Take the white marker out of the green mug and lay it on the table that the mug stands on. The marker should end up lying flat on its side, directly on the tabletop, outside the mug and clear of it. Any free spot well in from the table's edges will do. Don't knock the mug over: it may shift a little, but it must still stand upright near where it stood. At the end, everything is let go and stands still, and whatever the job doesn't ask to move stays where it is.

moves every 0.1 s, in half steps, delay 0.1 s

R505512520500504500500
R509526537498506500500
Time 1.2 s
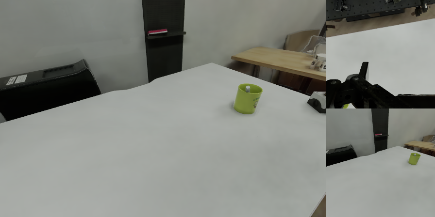C534 R560477294509599488407504462085e631416213

R516550575498516500494
R524570606496524501494
R532588633494532501490
R536598648492538499495
R537604652492544499491
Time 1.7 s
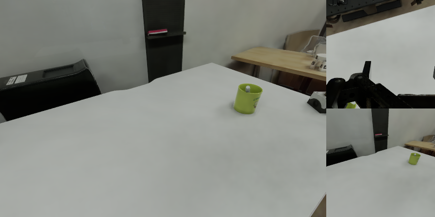C534 R563487308504599486403500474077e626413219

R535604653492550497495
R533602653492554497492
R529596654490556497500
R525594654490558499492
R519594655488560502495
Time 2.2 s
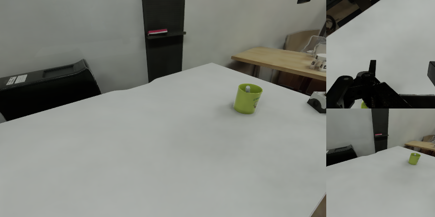C534 R571508335498598481400499505066e615409242

R513598654488562504491
R511602654489562506495
R511606654489560506491
R513608654489556506500
R510612650491552505495
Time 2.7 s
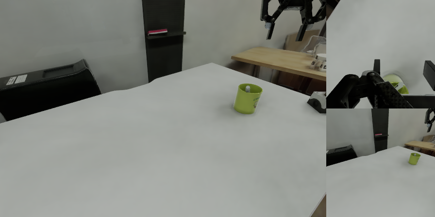C534 R576529361488597477409499542055e607413270

R510618648490550503500
R503614631492542503500
R499608615494536503500
R494592588496526503500
R489574566497520504500
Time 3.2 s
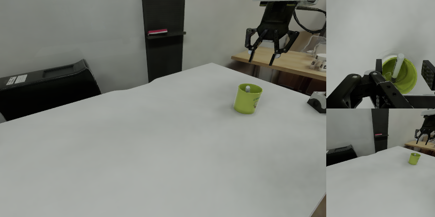C534 R580553384481595476424501565053e603428295

R486548544499514504500
R486528530501510504500
R489508522500508502500
R488496518502508502500
R488492516503506504500
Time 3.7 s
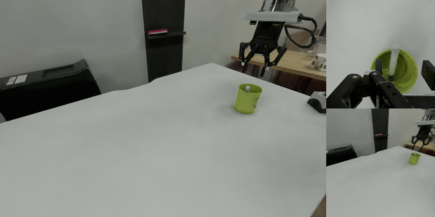C534 R579561387480595476426502567053e601434302

R488492514503506504500
R489492512501506504500
R489492512501506504500
R491494511
R495496507
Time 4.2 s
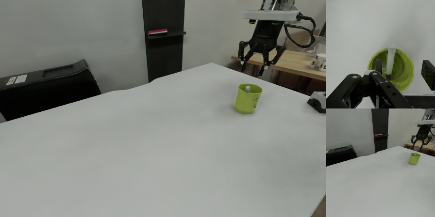C534 R579560388479595477427500568053e601434302

R496500503
R500502500
hold
hold
hold
hold
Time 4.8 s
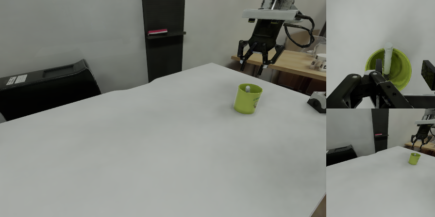C534 R578560389478595477428500570053e602434302

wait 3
R500510488500498500495
R503522475500498500495
R502540467500498500490
R501554462500496500494
R497558466502496500492
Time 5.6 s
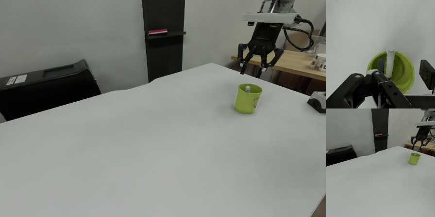C534 R578563387478594476428501570045e601435303

R496556472
R497544480504496499500
R498534484506496501500
R500522488506496501500
R500514488506494501500
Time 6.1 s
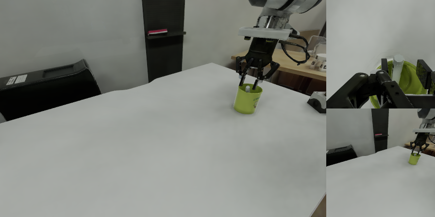C534 R576572384478594475429502570039e600438305

R503506490506494499500
R503504490506494499500
R505502491504494499500
R505502489504496499500
R505502489504496499500
R505502491504496499500
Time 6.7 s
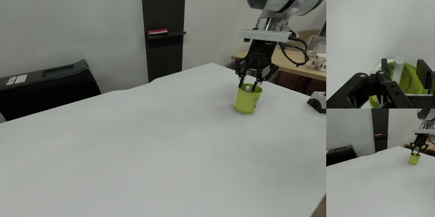C534 R576573384478594475428501570039e600438305

R503498492504496499460
R501494494502498500460
R501490494502500500461
R503494494500500500477
R503494496500500500485
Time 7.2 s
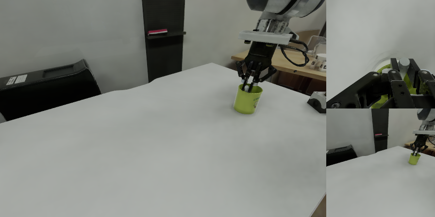C534 R576574383478595477427500568015e600438305

R504496497500500500485
R502496500500500500485
hold
hold
hold
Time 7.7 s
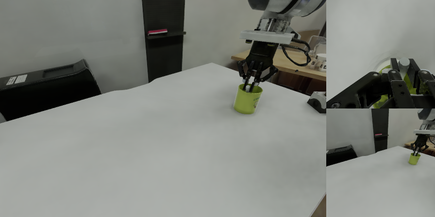C534 R577573382478595477427500568015e600436303

hold
R496478497
R493456493
R483416482
R478382471
R475366461
R476364455
R484396460495504495490
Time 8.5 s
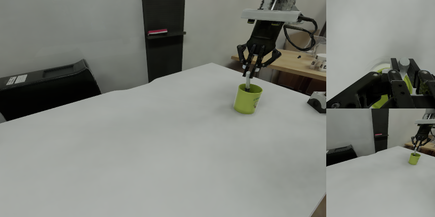C534 R572557381476595478426497567015e601429297

R495430466495504493490
R507468477495502491490
R514494486497502490490
R517506492496502488490
R518508496496502488490
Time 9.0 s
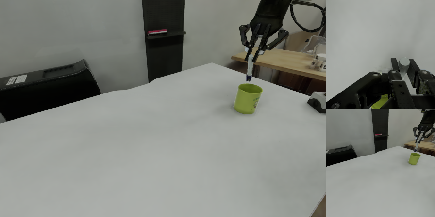C534 R569544376474594478427496568015e602422288

R516506500496502488490
R514504502496502488490
R510502503497502492490
R506502503
hold
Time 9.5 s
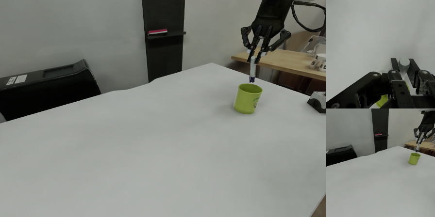C534 R570545376477595477427499569015e602422288

hold
R499500504
R499500506
R499502506
R499502504
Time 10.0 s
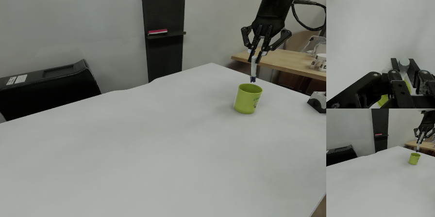C534 R571545375478595477427500569015e602422288

R501504504
R500506502
R500504502
hold
hold
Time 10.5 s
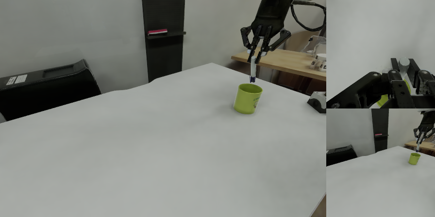C534 R571546376478595476427500569015e602423289

hold
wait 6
R483500510505498495490
R467500523509498491490
R436512547523500479490
R410528569534500469490
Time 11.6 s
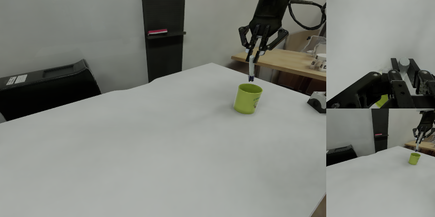C534 R569545377480596478427501568015e600424289

R395562577549500457490
R393592577556500450490
R412622566561500445490
R431638560563498445490
R454650551563498447490
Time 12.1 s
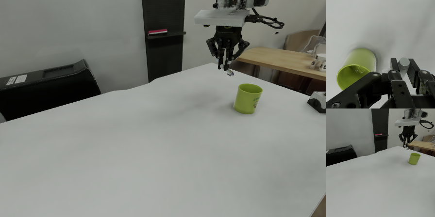C534 R552557389511599509428502569015e585430290

R468654545562496449490
R479640541549496459490
R483624541540494468490
R487596540526494482490
R493572539517494492490
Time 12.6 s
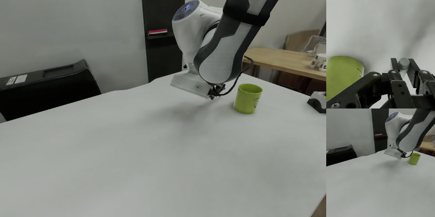C534 R547586391538585536428502570015e559451289

R497546535512494496490
R498528531510496501490
R495512523508496501490
R494506519506496503490
R494498515506496503490
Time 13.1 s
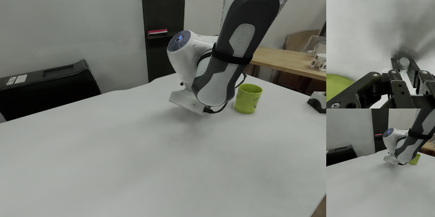C534 R546597394541582540428502569015e553462290

R496496515506496503490
R498494512504498503490
R498494512504498501490
R498494512504498501490
R498496512
R497496510
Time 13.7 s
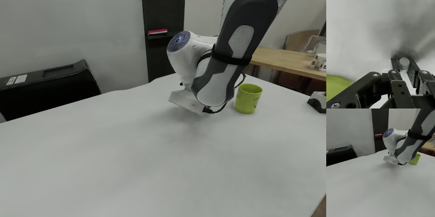C534 R546597395541582541428501569015e553463291

R499498508
hold
hold
hold
hold
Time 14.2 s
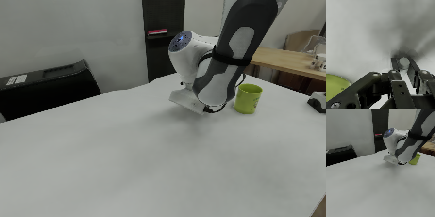C534 R546597396540582542427500569015e553464291

hold
hold
hold
hold
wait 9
R502498498500500500524
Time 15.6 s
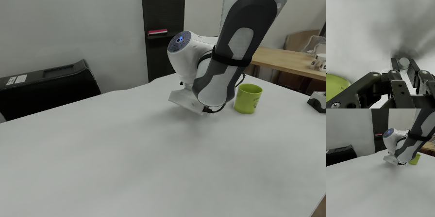C534 R546597396540581542427500568015e553464290

R502496498500500500523
R499482494500500500524
R495466491500500500515
R490436483
R484408474
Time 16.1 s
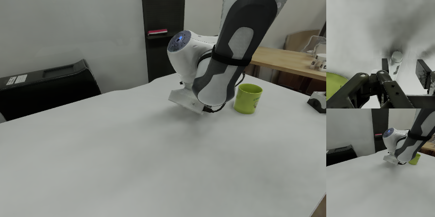C534 R545595397540581543427499568038e553463290

R485390464
R486382455
R492402455
R498424458494500501500
R507454465494498499500
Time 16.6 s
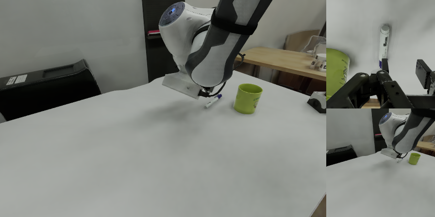C534 R540577394539580545428497569038e554452284

R510476472494498499500
R513488478494498497500
R510492483494498499500
R508490485494498499500
R506488485494496499500
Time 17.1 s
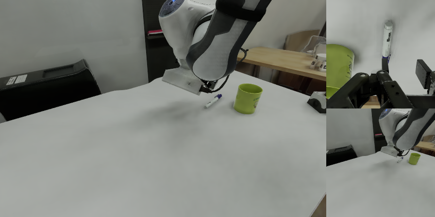C534 R541576393540581544428498569038e555449283

R504488487494496499500
R502490488
R501492490
R499498492
R497502496
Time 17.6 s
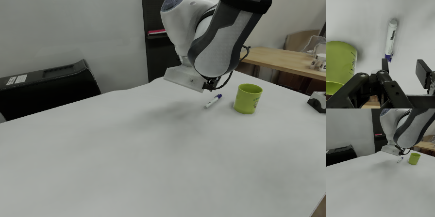C534 R542574391539581543427500568038e556447282

R498504500
R498504502
R499504504
R499504504
R501504504
R501504504
R501504504
R501504504
R501504504
R501504504
R501504504
R499502504
R499502504
R497502504
R497502504
R497502504
R497500504
R497500504
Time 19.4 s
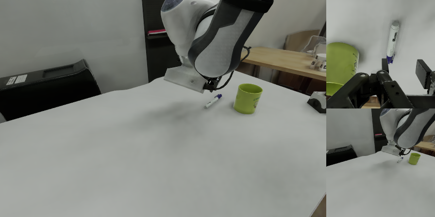C534 R542574390539582542427500568038e557446282

R497500504
R497500504
hold
hold
hold
hold
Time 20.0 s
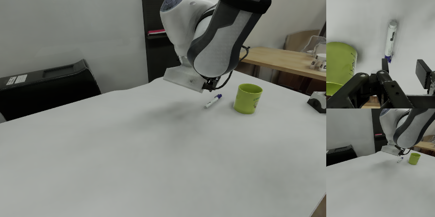C534 R541574391539581543426500568038e556447282

hold
hold
hold
hold
hold
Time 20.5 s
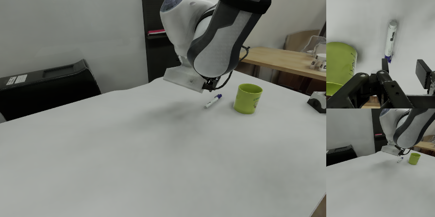C534 R541574391539581543426500568038e556447282

hold
hold
hold
hold
hold
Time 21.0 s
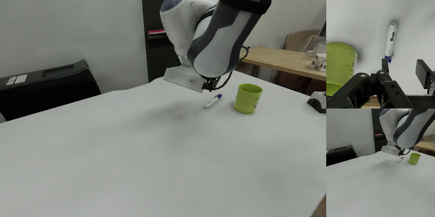C534 R541574391539581543426500568038e556447282

done
